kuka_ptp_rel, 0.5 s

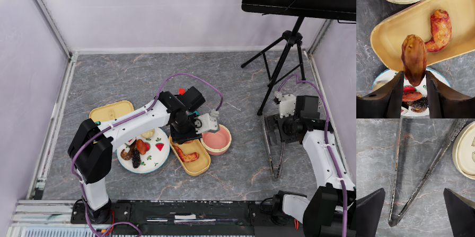R joints -9 66 46 -40 -7 -20, 254 -330 99, 50 5 -87, 22 -97 7, 84. L joints -49 105 85 -56 7 35, 243 27 103, 7 -26 -96, -99 -11 -4, 29. Camera -169 7 969, 49 3 -87, 1 -100 -3

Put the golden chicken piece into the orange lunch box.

L: PTP_REL {A1 0.32, A2 2.47, A3 0.69, A4 0.49, A5 2.66, A6 8.29}
L: GRIP(0.0)
